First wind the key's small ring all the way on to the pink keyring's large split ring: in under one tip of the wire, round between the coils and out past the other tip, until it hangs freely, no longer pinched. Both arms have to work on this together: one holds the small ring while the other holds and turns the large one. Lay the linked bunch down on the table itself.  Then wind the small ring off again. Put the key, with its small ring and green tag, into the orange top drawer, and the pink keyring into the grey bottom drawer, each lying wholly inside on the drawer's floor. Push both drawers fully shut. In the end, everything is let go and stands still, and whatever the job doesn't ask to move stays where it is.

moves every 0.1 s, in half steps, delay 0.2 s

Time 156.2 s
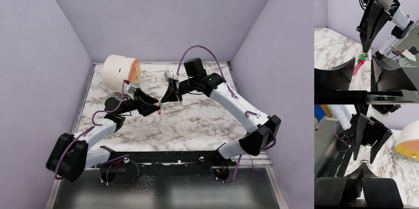C561 R506640333408532478478502597002 L502645332595478521510455411056

L503504503499494502500
L504504506500488500500
L508502507500488500500
L511500511502490501500
L510498508501492503490
L507498509501494503490
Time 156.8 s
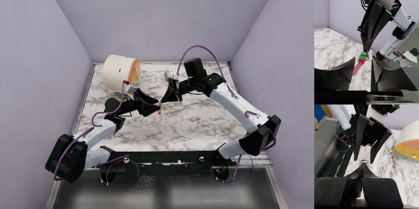C561 R506640333408532478478502597002 L502645333595478524512454412056

L505498508502494501483
L506494507502496501489
L504492506503496499493
L504492506
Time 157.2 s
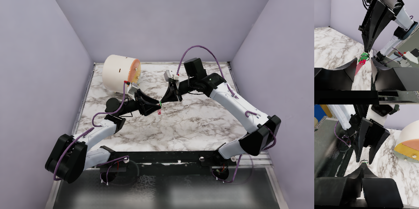C561 R506641333408532478478502597002 L502646333594479526514454413041

L505492504
L503492503
L503492503502498501493
L501492503502500501493
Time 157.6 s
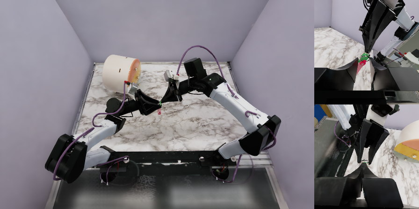C561 R506641333408532478478502597002 L503646333594479527515454413037

L499490502503500499495
L500490500
L500490500
L500492500
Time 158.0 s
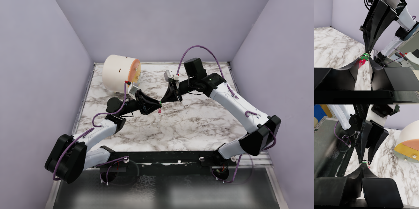C561 R506641333408532478478502597002 L503646334594480527515453413030

L500492500503500499485
L498492499503500499485
L500492500503500499486
L500492500503500499487
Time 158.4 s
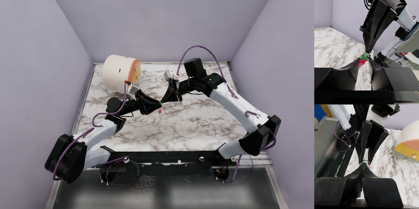C561 R506640333408532478478502597002 L503646334594480527515453413030

L498492499503500499487
L498492499
L498494499
L500494500
L501494498
L501494498
L498494499
L498494499
L500494500
L501494498
L501496498
L500496500
L500496500
L500496500
L498494499501500513490
L496492499501502530490
L497492497500502545490
R500506500 L498498495497504552490
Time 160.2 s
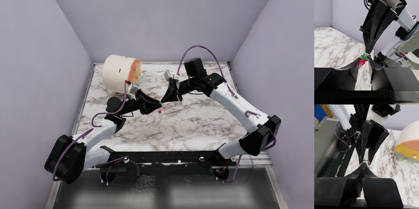C561 R506640333408532478477501597002 L503646334595483527517454413030

R500514500 L501522492492504559490
R500526500493502491499 L502532490490506560490
R501528498493502491499 L501534485498508555490
R501526498493500491499 L501534485505510549490
